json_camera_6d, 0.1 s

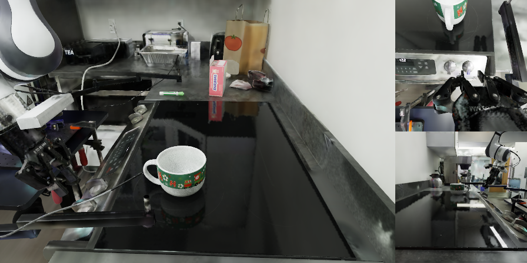R -298 120 580, 45 80 40, -1 46 -89, 42. Camera 445, 0 -88 -48
{"arm": {"position": [-0.298, 0.120, 0.580], "rotation": [0.893, -0.394, -0.216, -0.013, 0.458, -0.889], "gripper": 0.042}}

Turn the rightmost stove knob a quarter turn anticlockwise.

{"arm": {"position": [-0.306, 0.126, 0.580], "rotation": [0.881, -0.398, -0.255, -0.037, 0.480, -0.876], "gripper": 0.042}}
